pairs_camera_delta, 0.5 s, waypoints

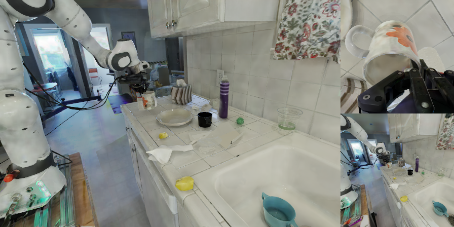R -174 -118 1059, 18 73 66, -95 -4 30, 8. Camera 614, -7 -93 -37

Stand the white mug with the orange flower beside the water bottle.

position x=-7 y=+28 z=+29 rotation rx=-1.2 ry=-2.0 rz=+0.5 grip=-8
